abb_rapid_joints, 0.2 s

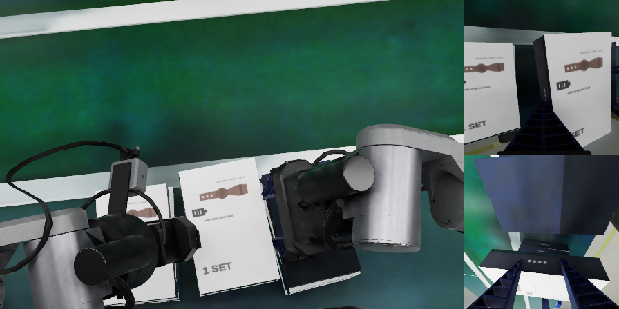R joints -54 -51 36 -132 -73 92 74, 292 -54 186, 11 29 -95, -99 -7 -14, 57. L joints -54 66 -45 -143 67 75 3, 282 68 183, 26 -38 -89, -3 -92 39, 0. Camera 139 16 1079, 27 -3 -96, -11 -99 0
T_ROB_R: MoveAbsJ [-53.8,-50.7,35.7,-131.7,-73.5,91.7,73.9], vmax, fine, tool0;
T_ROB_R: g_MoveTo 57.4;
T_ROB_L: MoveAbsJ [-54.0,66.1,-45.1,-143.1,67.5,75.5,2.5], vmax, fine, tool0;
T_ROB_L: g_MoveTo 0.0;

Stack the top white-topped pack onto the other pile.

T_ROB_R: MoveAbsJ [-58.6,-45.5,40.5,-129.8,-70.8,91.8,79.4], vmax, fine, tool0;
T_ROB_R: g_MoveTo 56.8;
T_ROB_L: MoveAbsJ [-49.2,73.7,-41.5,-143.3,71.6,69.0,9.9], vmax, fine, tool0;
